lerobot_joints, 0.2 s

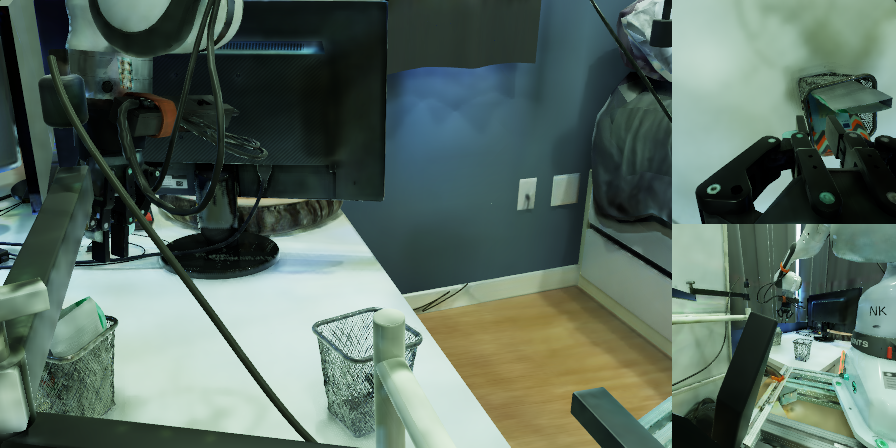R joints 20 36 17 -95 -3 132 18, 553 418 191, -4 14 -99, -31 94 14, 24. Camera -189 719 514, 71 -60 -36, -65 -76 0
{"j1.pos": 20.5, "j2.pos": 35.9, "j3.pos": 16.8, "j4.pos": -95.2, "j5.pos": -3.1, "j6.pos": 132.3, "j7.pos": 18.3, "grip.pos": 27}

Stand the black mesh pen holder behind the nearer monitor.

{"j1.pos": 21.9, "j2.pos": 42.1, "j3.pos": 17.0, "j4.pos": -85.0, "j5.pos": -6.2, "j6.pos": 126.5, "j7.pos": 11.2, "grip.pos": 27}
